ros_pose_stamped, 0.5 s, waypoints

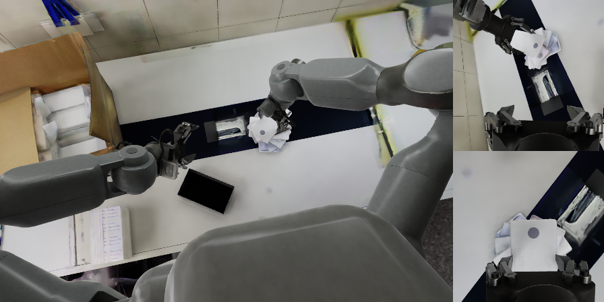R 466 -232 105, 0 0 -100, 77 63 0, 72. L 400 32 257, 41 -49 -77, -75 30 -59, 89. Camera 113 -4 1081, 28 -5 -96, -19 -98 0
right_pose: {position: {x: 0.4656, y: -0.2319, z: 0.1052}, orientation: {x: -0.428, y: -0.904, z: -0.002, w: 0.001}}
right_gripper: {position: 0.0720}
left_pose: {position: {x: 0.4004, y: 0.0317, z: 0.2567}, orientation: {x: -0.488, y: 0.805, z: -0.335, w: 0.051}}
left_gripper: {position: 0.0894}

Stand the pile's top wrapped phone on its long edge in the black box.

right_pose: {position: {x: 0.4656, y: -0.2319, z: 0.1051}, orientation: {x: -0.428, y: -0.904, z: -0.002, w: 0.001}}
right_gripper: {position: 0.0590}
left_pose: {position: {x: 0.3234, y: -0.0453, z: 0.2176}, orientation: {x: -0.303, y: 0.895, z: -0.322, w: 0.052}}
